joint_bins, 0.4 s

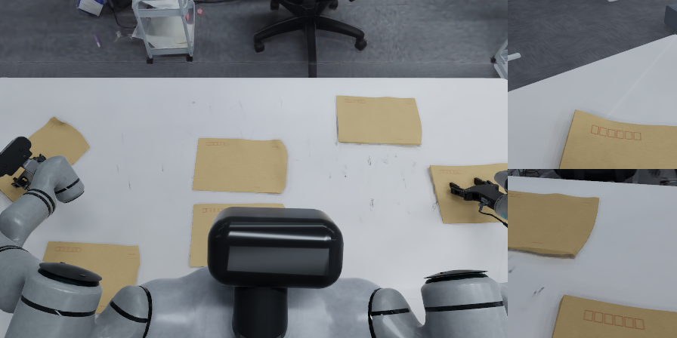R joints 9 81 -76 -27 -76 -56 89, 373 -540 17, 69 14 -71, 21 -98 0, 64. L joints -23 -80 133 62 -9 -56 -109, 396 602 30, 39 66 -64, 86 -50 0, 64. Camera -49 7 944, 45 1 -89, 1 -100 0

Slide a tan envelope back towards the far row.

128 128 128 127 128 128 129 255 127 122 129 118 132 134 126 254
